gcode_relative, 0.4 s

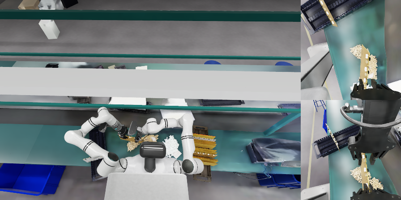R 228 120 250, 6 39 -92, 99 -17 -1, 7. L 237 188 283, -5 -31 -95, 99 -16 0, 28. Camera -167 -16 1355, 56 3 -82, 4 -100 -1

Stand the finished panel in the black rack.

T1 G91 G1 X0.8 Y11.0 Z0.1 A0.0 B0.0 C0.0 S0.0
T2 G91 G1 X0.0 Y0.0 Z0.0 A0.0 B0.0 C0.0 S26.3
